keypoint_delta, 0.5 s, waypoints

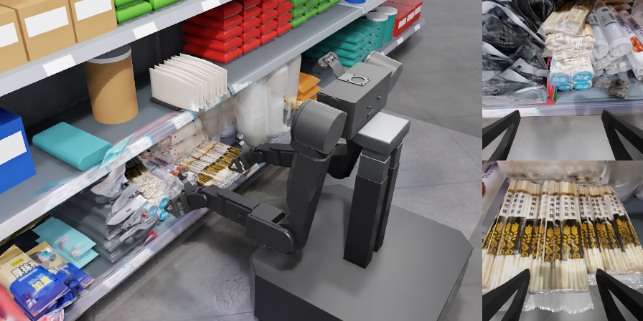R -20 1220 1763, -64 61 46, 57 0 82, 79. L -228 1157 1423, -72 54 44, 58 13 80, 99. Base. Camera 1325, 0 56 83, 100 0 0

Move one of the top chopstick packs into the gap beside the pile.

R500514505498501496504502503 L500500500497499497503500504
